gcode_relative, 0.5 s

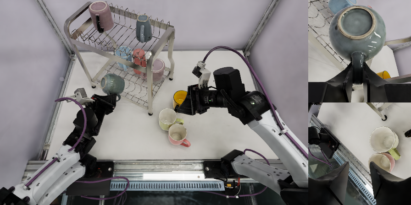R 183 -95 265, 36 74 -57, 51 -66 -55, 39. L 282 202 198, 99 -12 -9, -2 -70 71, 15. Camera -126 2 848, 50 2 -87, 0 -100 -2

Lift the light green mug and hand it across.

T1 G91 G1 X-5.3 Y30.9 Z-39.5 A-16.2 B-5.4 C11.8 S39.8
T2 G91 G1 X26.1 Y51.7 Z-24.1 A16.1 B5.1 C0.0 S0.0
